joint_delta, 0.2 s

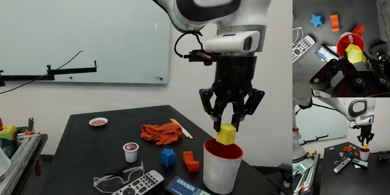R joints -5 26 -16 -102 7 127 85, 616 -215 171, 0 0 -100, 95 -32 0, 39. Camera 322 -488 346, 31 91 -28, 95 -32 0

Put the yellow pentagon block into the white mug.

R498505502494502513499461
